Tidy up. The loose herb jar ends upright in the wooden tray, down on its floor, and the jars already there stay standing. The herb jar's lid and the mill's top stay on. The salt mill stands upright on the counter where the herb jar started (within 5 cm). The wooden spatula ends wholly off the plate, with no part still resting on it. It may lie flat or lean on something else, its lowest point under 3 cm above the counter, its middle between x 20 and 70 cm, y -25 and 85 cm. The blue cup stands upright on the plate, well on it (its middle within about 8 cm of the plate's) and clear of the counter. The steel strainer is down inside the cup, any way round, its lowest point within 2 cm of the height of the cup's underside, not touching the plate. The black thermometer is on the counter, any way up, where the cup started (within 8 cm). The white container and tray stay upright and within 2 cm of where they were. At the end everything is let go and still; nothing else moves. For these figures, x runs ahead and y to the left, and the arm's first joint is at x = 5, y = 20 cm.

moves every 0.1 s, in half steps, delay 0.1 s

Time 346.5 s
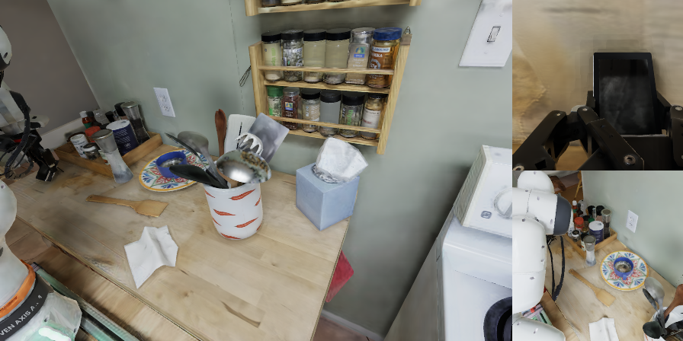C536 R291628444500600500408500540058e362505367

R505502498
R505502498
R505502498
R505502498
R503502497
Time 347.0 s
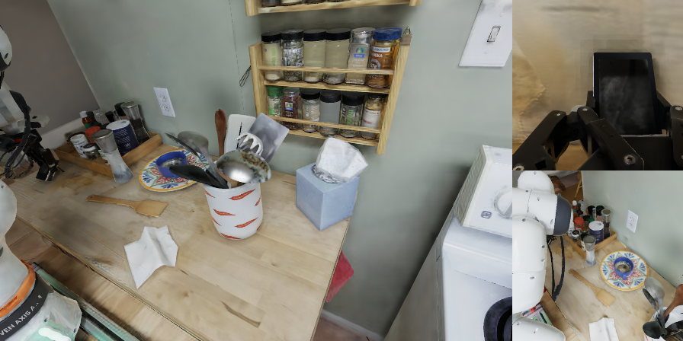C536 R291628445500600500408500540058e361505367

R503502497
R503502497
R503502497
R503502497500500500531
R503502497500500500531
R503488497500500500531
R498470499501500503523
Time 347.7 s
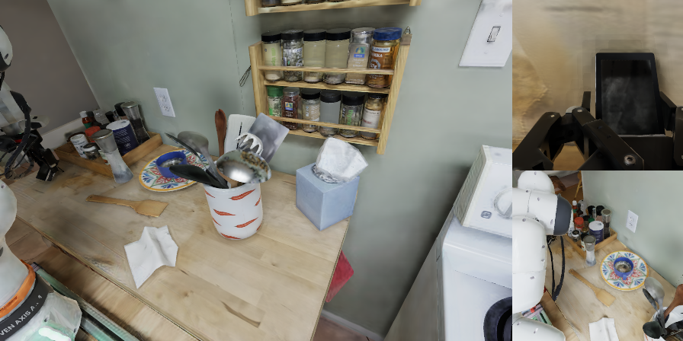C536 R292629444501600499408501540070e362505367

R496426499501500503514
R496384499501500503505
R495350496
R494334494
R495360490
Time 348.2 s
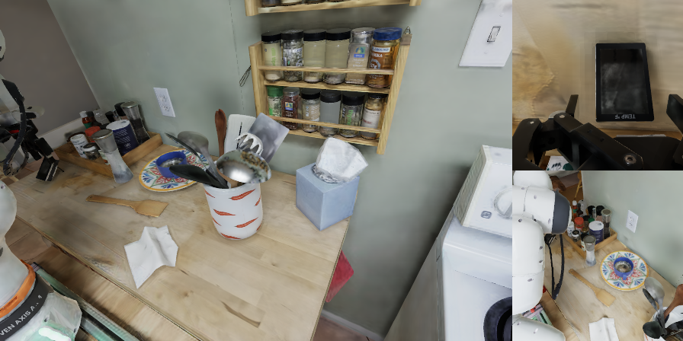C536 R292617446502600500409502541088e362501364

R496392488
R494436487498496506500
R494466487498496506500
R493482489498496506500
R493484489498498506500
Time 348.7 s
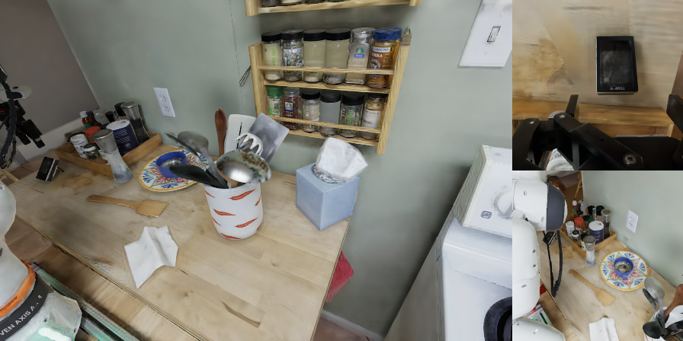C536 R292603446503600501409502541088e363495359

R493484489498498506500
R493484489498498506500
R492484491
R496486492
R500490494
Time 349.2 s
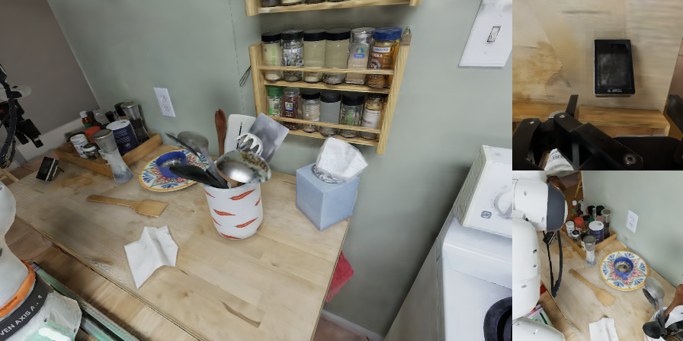C536 R291601445501600500409501540088e364495358

R502496494
R504500495
R503502497
hold
hold
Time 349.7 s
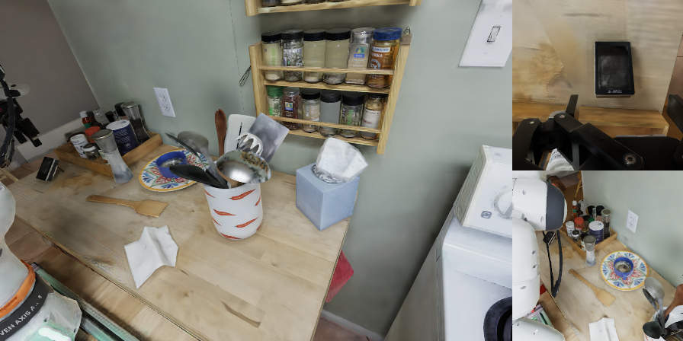C536 R291600444500600500408500540088e364494358

hold
hold
hold
hold
hold
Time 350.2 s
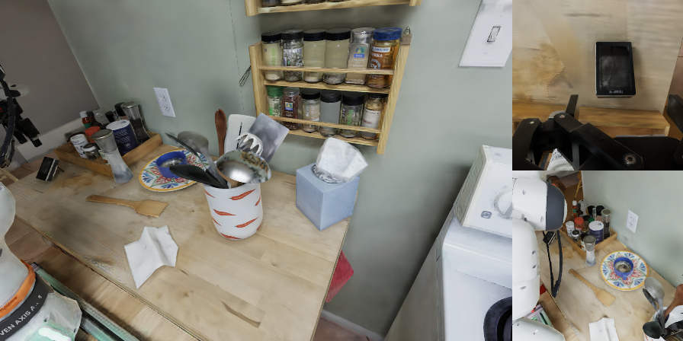C536 R292600444500600500408501540088e364494357

hold
hold
hold
hold
hold
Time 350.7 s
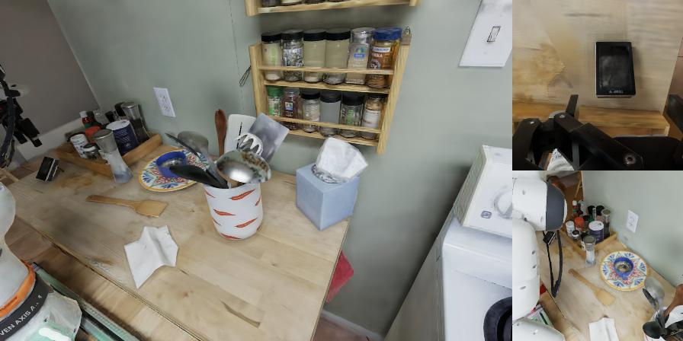C536 R292600444500600500408501540088e364494357

hold
hold
hold
hold
hold
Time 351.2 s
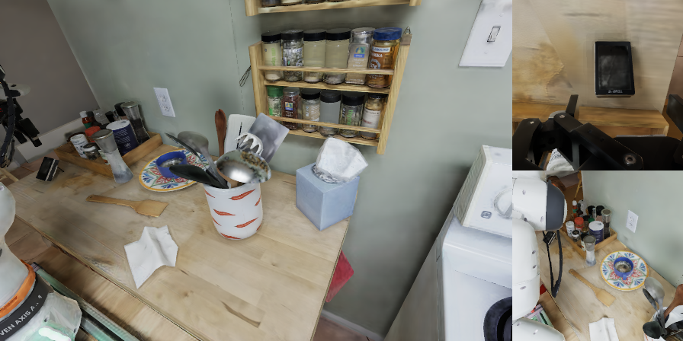C536 R291600444500600500408500540088e364494357

done
